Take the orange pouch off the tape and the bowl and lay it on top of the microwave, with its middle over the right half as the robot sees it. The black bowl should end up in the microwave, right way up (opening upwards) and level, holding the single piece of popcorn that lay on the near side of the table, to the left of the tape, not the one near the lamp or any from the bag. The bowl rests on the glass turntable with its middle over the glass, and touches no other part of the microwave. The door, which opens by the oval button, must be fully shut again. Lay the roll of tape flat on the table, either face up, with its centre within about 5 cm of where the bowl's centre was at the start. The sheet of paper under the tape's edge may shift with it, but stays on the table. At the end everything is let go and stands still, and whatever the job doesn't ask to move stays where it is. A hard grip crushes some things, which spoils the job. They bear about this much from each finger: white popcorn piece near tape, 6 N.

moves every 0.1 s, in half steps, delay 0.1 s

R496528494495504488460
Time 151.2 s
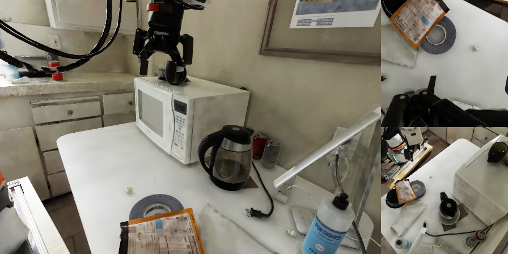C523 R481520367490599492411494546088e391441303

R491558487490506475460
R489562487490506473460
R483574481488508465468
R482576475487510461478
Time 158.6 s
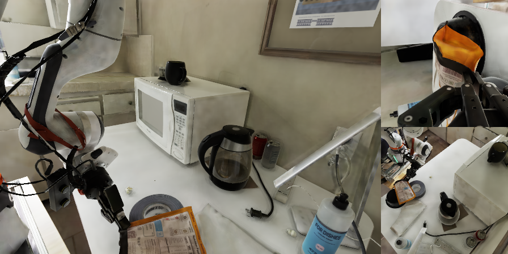C523 R469601331571537440472593524009e444460351

hold
hold
hold
hold
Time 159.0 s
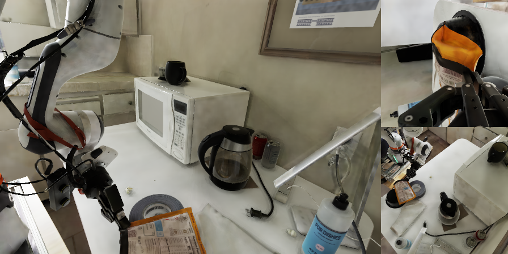C523 R469601331571537441472593525008e443460351

hold
hold
hold
R505470516
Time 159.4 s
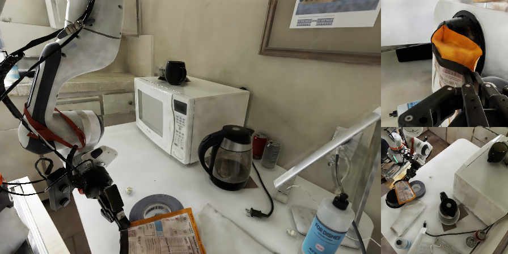C523 R469601331571537441472593524008e443460351

R510438527
R517406539
R523384543
R529366544500496494494
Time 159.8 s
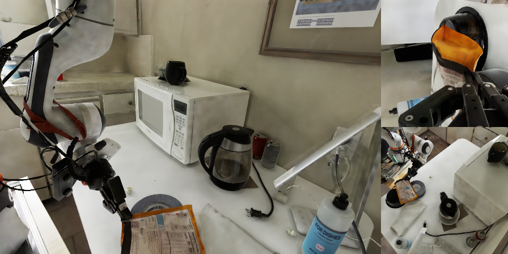C523 R469596336570539440469592524006e436454347

R535358544499494490495
R539350549499490490495
R542346555499486488496
R544342563499482488496
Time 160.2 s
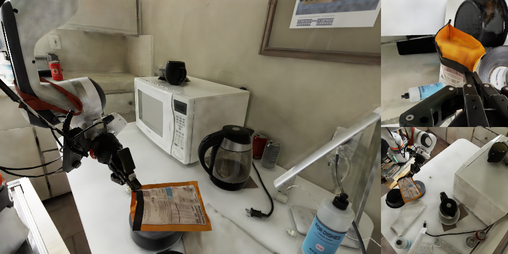C523 R474580345572540443467592523005e413443338

R543340567499480488496
R537342572499480488496
R535346574499482490496e376510414
R531356580499484492496e413510428
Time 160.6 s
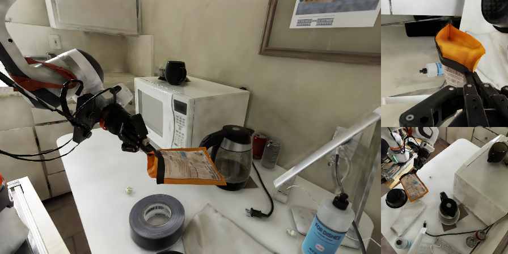C523 R481559357579537451468593518005e389440328

R530366588502484496496
R527382596502486498497
R523394603502488500497
R517416599502490500497
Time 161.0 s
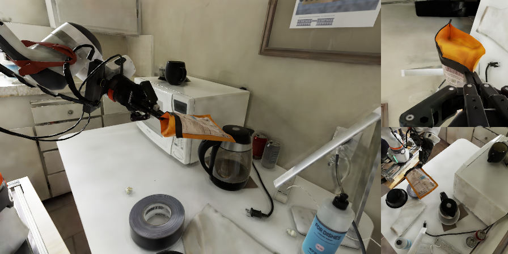C523 R486540371585534460469594514004e378442320

R512434595502494502497
R510448586502496502497
R506460588502496504497
R502470594500498504497
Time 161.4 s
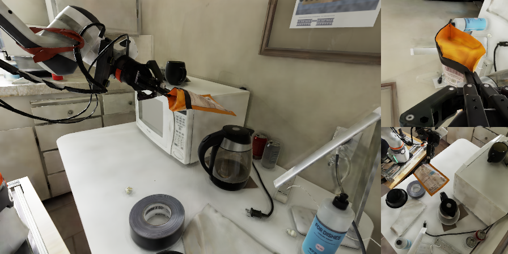C523 R488529384588534467468594512004e378442320

R503474596500498502497
R501478600500500502497
R503480600500502502497
R505482602500502502497
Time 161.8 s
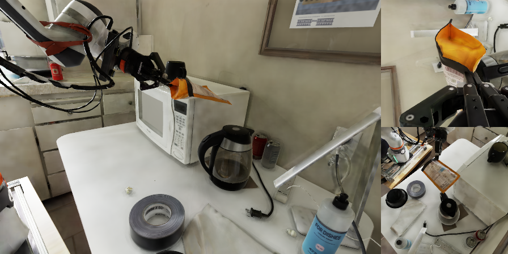C523 R488525398590535473466593511004e383441323

R507488576
R509488578498504500497
R512488581498502498497
R510484594498500498497
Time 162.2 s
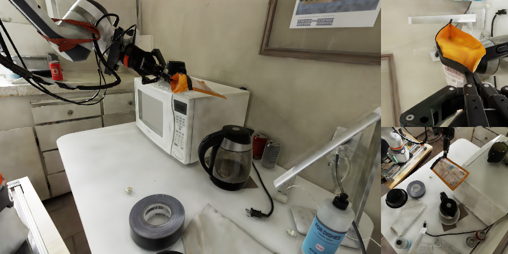C523 R487523411590537476464593510004e390440329

R509488576
R511488577498504498497
R512486583498504498497
R508484596500502498497
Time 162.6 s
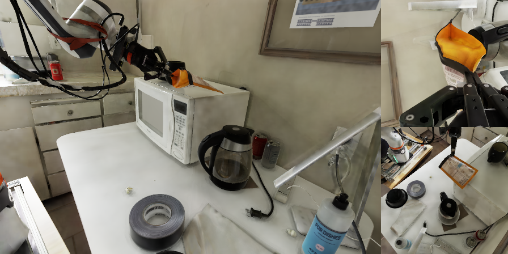C523 R487521422590537479464593509004e398440334

R507490578
R508494582500502500497
R508494586
R506492590498502500497
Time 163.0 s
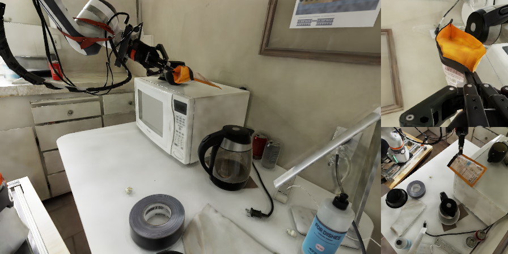C523 R487519434591538483463593508004e406442340

R508504594498502502497
R512518591498504506497
R519536577501506508497
R522550565501508508497
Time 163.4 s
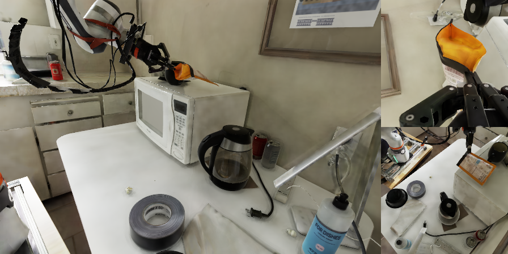C523 R486519447591540486461592507004e414445346

R524556553499510508497
R521552543498510506497
R519544537498510504497
R514532525498510502497
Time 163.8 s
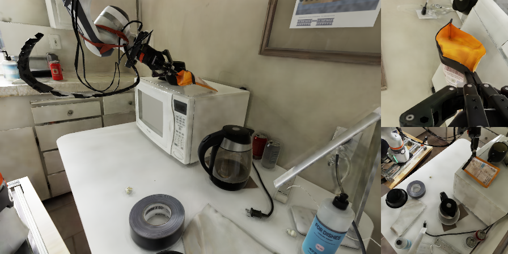C523 R489526454588545487456589508004e422450352

R511530519498510502497
R509532517498510504497
R509536515498508504497
R509538515496508504497e517528537
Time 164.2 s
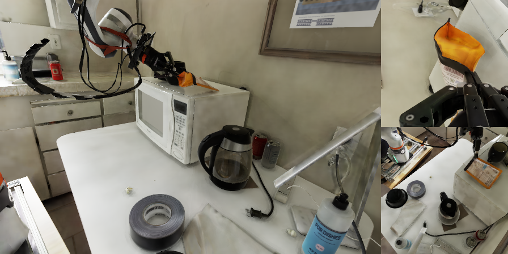C523 R490527457587547487454588509004e425452355

R509540515496508502497
R509540515496508504497
R507540516498508504497
R507536512498508504497
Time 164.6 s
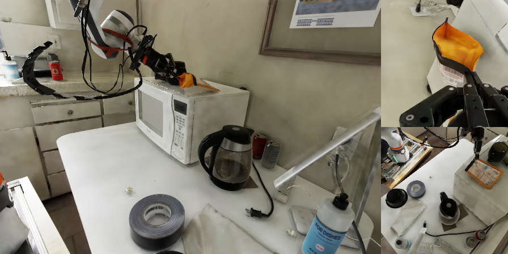C523 R491529458587547486454588509004e425453356

R507534508496506504497
R504532506496506502497
R504530504496506502497
R504530504496506502497
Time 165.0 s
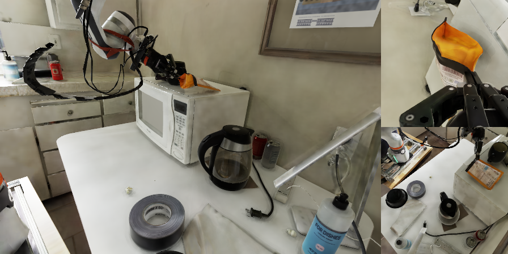C523 R491530459587548486453588509004e426454357

R504530504496506502497
R504526504498506502497
R502520500498506502496
R502510498
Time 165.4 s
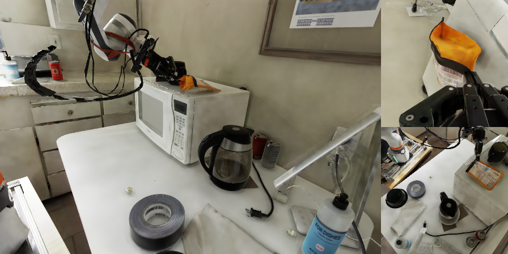C523 R491533460586549485452587509005e427455359

R502502496
R500498496
R500496496
R498496494
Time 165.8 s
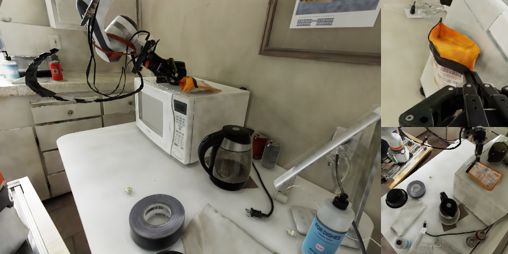C523 R492534460586549483452587509006e428456360

R498496494500502498539
R498496496500502498539
R498496496500502498537
R498490498502500498528
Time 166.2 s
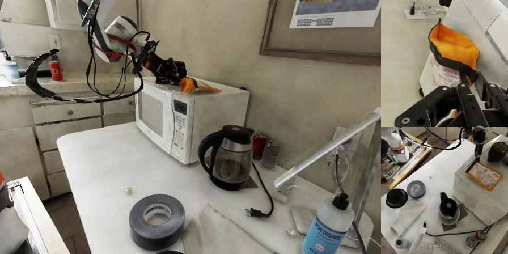C523 R492534460585549483452587509017e428457361

R498486500502500498518
R498486500504500498508
R498486500
R498488498
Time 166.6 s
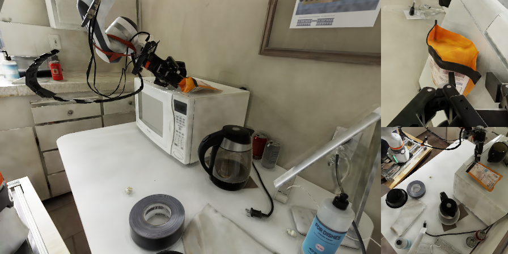C523 R492535460585549482452587509045e428457361

R498490498
R498494496
R498500496
R498504496
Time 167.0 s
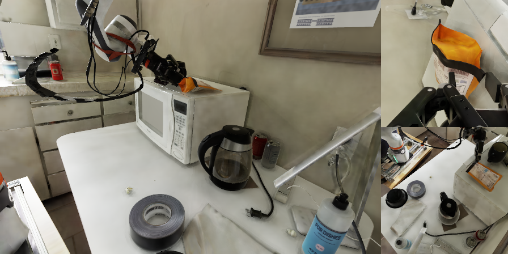C523 R492533460586548483453587510044e428456360

R498506496
R498504496
R500504498
hold
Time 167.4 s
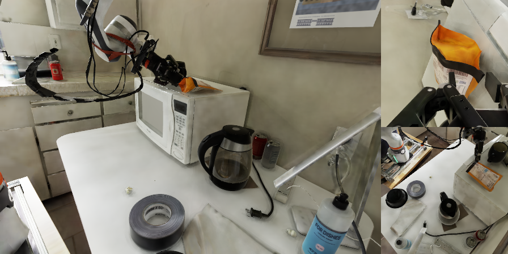C523 R491533460586548483453588510044e427456360

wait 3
R472498506
R443498512
R423498493500494504500
R416498470498488504500
R434498436498482506500
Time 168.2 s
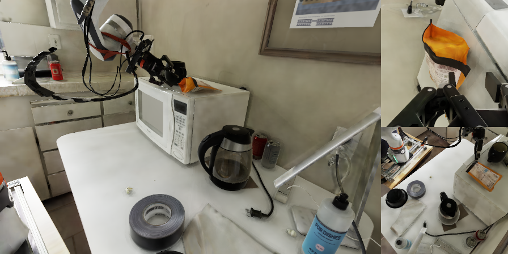C523 R484534461585550485450586509044e425455359

R452500415501478508500
R469500398501474508500
R484498413500478504500
R486506413496474504500
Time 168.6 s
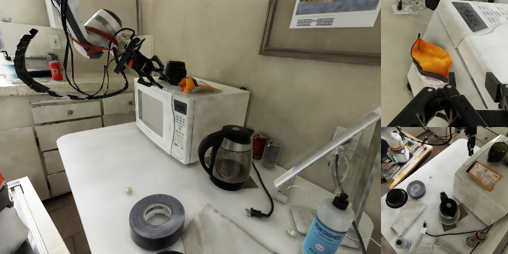C523 R476536452583555493445583506044e416447349

R484520415496470504500
R485526421496470504500
R495540426494468502466
R502554436494466500466
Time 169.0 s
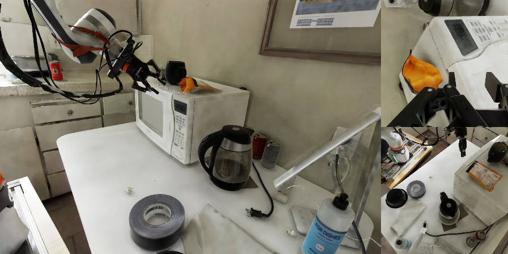C523 R474539442581558502442581501044e404441338

R505560450494466500470
R512572463496466498480
R514580475498466498491
R517588485500466500500
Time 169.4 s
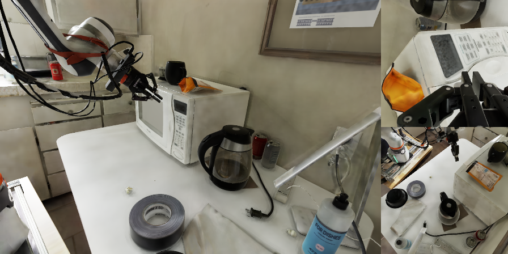C523 R474548432580559512442581492011e397440333

R512572495500472502500
R512580499500474504500
R512586505500472504500
R512598503500468504500
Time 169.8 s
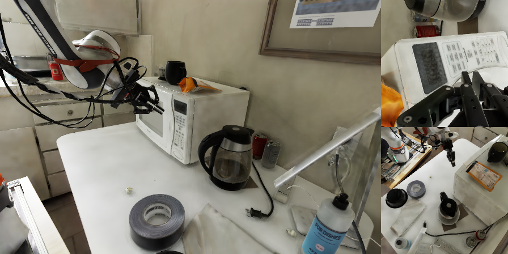C523 R477559427579557523445582483011e401440334

R510586505500474506500
R510590505498474506500
R511592507500472506500
R512600505500470504500
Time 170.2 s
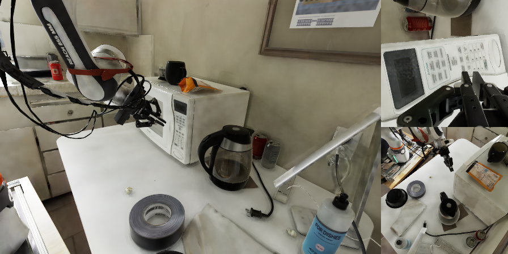C523 R479571424575558532447582477011e410442337

R513586507500476504500
R517590509500476502500
R517592513502476502500
R521600515502472500500
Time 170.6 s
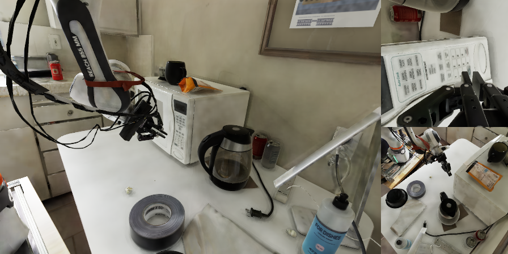C523 R481582421571559539449581470011e421445340

R517582517502480502500e592546532
R522586525502484502500e599556535
R523586537504486502500
R521584547504484500500
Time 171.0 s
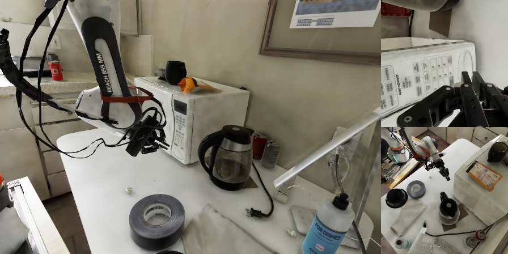C523 R484593418567560544451580466011e432450342

R517574545504486500500
R515568545504490500500
R515560545504492500500
R513552547504492500500
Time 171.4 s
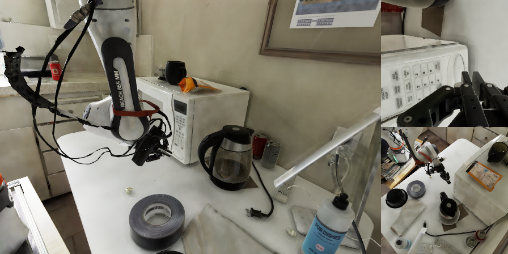C523 R486601419566560546452580464011e441455345

R513548545504492500500
R513542543504492498500
R511538539502492498500
R509536538502492498500
